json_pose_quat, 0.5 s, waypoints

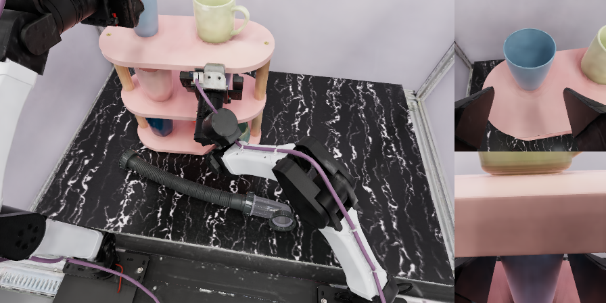R 443 102 285, 92 4 40, 5 -100 -2, 86. L 380 275 473, 98 -9 -19, -9 -100 1, 87. Camera -121 -14 767, 55 9 -83, 16 -99 0
{"right": {"position": [0.443, 0.102, 0.285], "rotation": [0.028, -0.547, -0.005, -0.837], "gripper": 0.086}, "left": {"position": [0.380, 0.275, 0.473], "rotation": [0.030, 0.771, -0.033, 0.635], "gripper": 0.087}}

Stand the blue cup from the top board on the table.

{"right": {"position": [0.449, 0.105, 0.271], "rotation": [0.021, -0.551, -0.023, -0.834], "gripper": 0.061}, "left": {"rotation": [0.031, 0.773, -0.034, 0.632]}}
